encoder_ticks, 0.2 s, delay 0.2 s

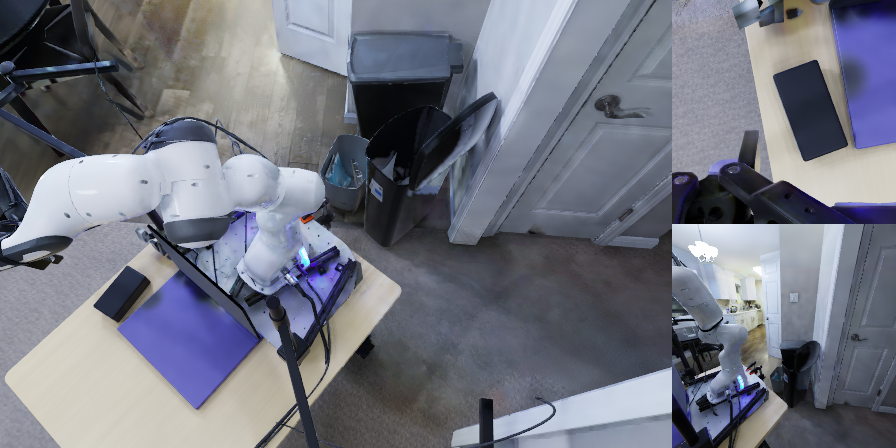R joints 36 -27 100 -100 15 87 -37, -417 292 350, 35 -9 -93, -19 -98 3, 88. Camera -347 -490 1360, 34 28 -90, 64 -77 0
2458,1737,3184,912,2216,3037,1625,88

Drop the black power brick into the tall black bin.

2465,1715,3197,855,2232,3111,1627,87
